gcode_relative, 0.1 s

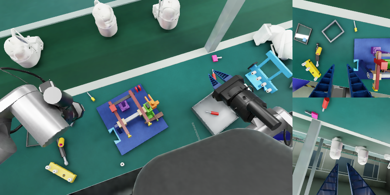R 388 -341 165, 90 8 -43, -23 93 -30, 19. L 376 211 213, 25 6 -97, 22 -98 0, 28. Camera 144 23 878, 31 -11 -94, -33 -95 0

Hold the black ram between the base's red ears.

T1 G91 G1 X-9.8 Y-14.2 Z1.3 A-2.2 B2.9 C-0.7 S18.5
T2 G91 G1 X0.0 Y0.0 Z0.0 A0.0 B0.0 C0.0 S27.2
